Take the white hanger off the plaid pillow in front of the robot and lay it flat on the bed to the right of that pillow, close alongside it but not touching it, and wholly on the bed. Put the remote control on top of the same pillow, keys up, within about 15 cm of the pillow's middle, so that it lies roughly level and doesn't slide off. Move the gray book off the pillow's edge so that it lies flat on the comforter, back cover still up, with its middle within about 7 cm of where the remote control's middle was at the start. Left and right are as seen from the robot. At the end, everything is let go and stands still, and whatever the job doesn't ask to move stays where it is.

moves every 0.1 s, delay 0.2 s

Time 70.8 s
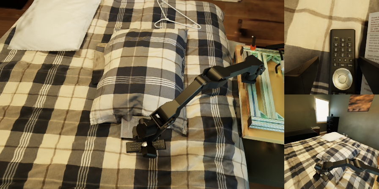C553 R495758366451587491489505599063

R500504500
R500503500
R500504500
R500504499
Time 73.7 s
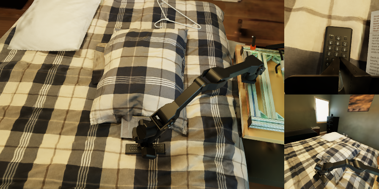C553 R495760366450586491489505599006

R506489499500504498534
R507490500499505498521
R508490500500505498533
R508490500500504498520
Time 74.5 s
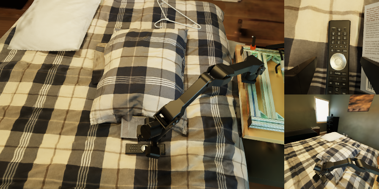C553 R501753365455589494497505600069

hold
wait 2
R500501500501501501500
R501503500
R501504500
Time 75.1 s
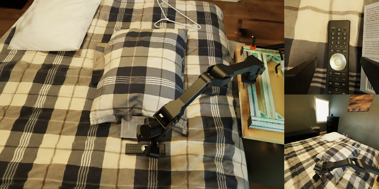C553 R501753365455589494498505600069

R503506500502501500500
R502504499502501500495
R501505500502501500495
R501505499
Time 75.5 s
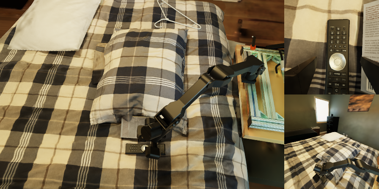C553 R501754365454589497499503600068

R501505500502501501500
R502505500
R502505500502501500500
R502505499502501500500
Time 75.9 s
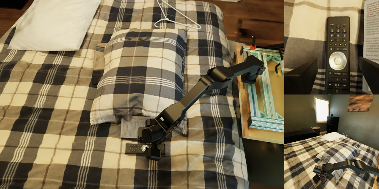C553 R502756365453588499500501600062

R502505499
R500504500
R501505500501501500500
R501505500
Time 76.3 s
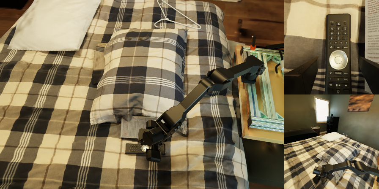C553 R502757364453588501501499600062

R501505500
R500505500
R500506500
R500505500
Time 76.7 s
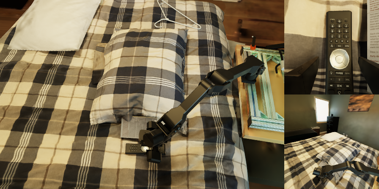C553 R503759364453588502501498600062

R501505500
R501506500
R501506500
R500506501
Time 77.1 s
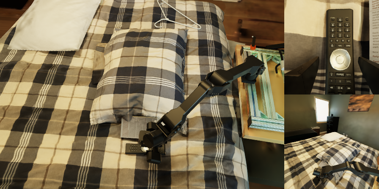C553 R503761364453588502502498600062

R500505500
R500504500
R500505500
R500505500
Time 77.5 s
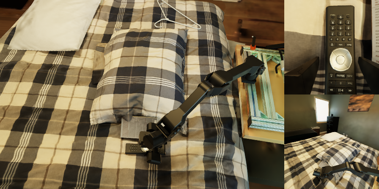C553 R503763364453588502502498600062

R500505500
R501505500
R500505500
R501506499
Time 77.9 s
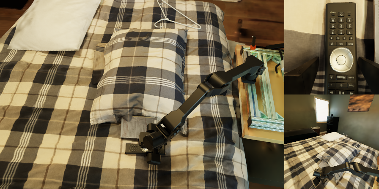C553 R503764364453588502502498600062

R501506499
R500505500
R500500500
R500500500
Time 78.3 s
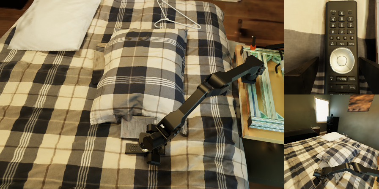C553 R502765364453588502502498600062

R501502500
R500502500
R501504501
R500504501
R501504500
R500503501
R502505500
R501504501
R501503501
R501503501
R501504501
R501504501
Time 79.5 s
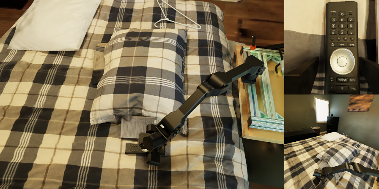C553 R502765364453588502502499600062

R501503500
R501503500500500500460
R501503500500500500460
R501504501501500499460
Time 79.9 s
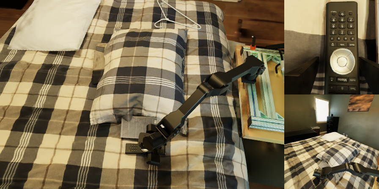C553 R502766364452588502502499600055

R500502502501500500460
R501502501500500499460
R501501501500500500460
hold
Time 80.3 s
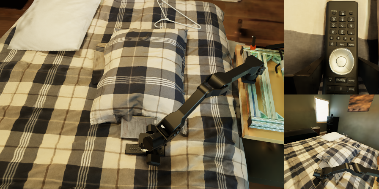C553 R502766363452588502502499600045

hold
R501502500
hold
R504488499
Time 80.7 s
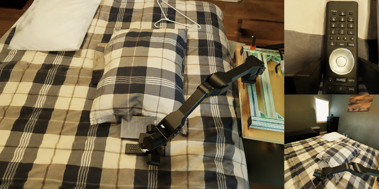C553 R502766364452588501502499600045

R506473498
R509461500
R508451499
R508445506
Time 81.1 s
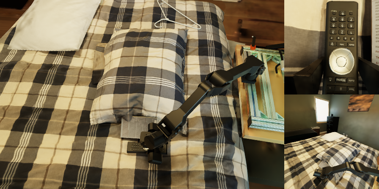C553 R505762365454589503501497600045

R508443512
R508442515
R508441516
R508443520
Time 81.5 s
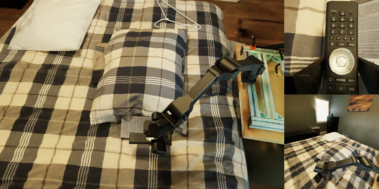C553 R508741368453588503502498600045

R506444523
R504450531
R503454538
R500470530
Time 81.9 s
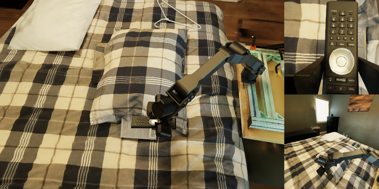C553 R511719376453588502502498600045

R499484517
R499491511
R499491512
R498489513
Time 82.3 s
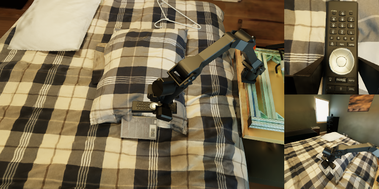C553 R511710387454589503502498600045

R498490513
R498491513
R499491510
R498492512
